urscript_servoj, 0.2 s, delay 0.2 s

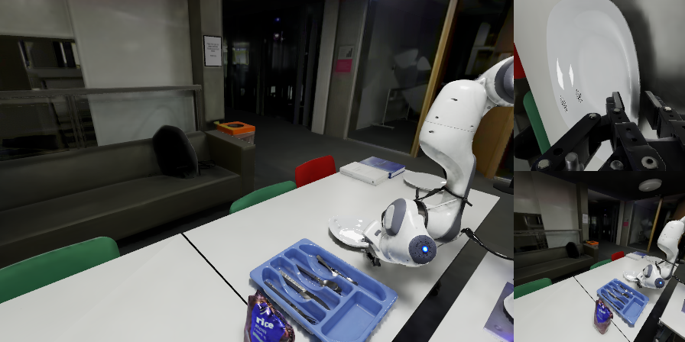R joints 7 27 19 -146 -112 123 78, 450 74 33, 64 -49 -59, -47 37 -80, 27. Camera 83 894 654, 72 -58 -38, -62 -78 3
servoj([0.1211, 0.4792, 0.3319, -2.5453, -1.9505, 2.1400, 1.3574])
rq_move(177)

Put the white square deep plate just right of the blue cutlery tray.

servoj([0.1163, 0.4705, 0.3347, -2.5516, -1.9460, 2.1519, 1.3523])
rq_move(179)
